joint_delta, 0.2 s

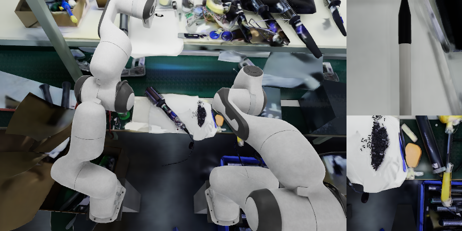R joints -1 -38 0 -158 0 120 44, 332 -307 317, 0 1 -100, 0 -100 -1, 78. L joints -18 42 3 -42 6 112 -50, 795 92 504, 48 -1 -88, 86 -20 47, 8. Camera -151 -27 1119, 49 0 -87, 2 -100 2

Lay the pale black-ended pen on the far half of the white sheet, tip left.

L490522520510512537430495
